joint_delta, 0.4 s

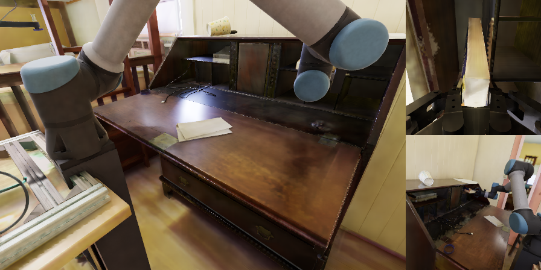R joints -236 -46 81 -34 19 -90, 696 -372 163, 96 26 0, 0 0 -100, 30. Camera -101 -588 297, 63 61 -48, 69 -73 -3

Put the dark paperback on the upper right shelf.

R521528459513521500540
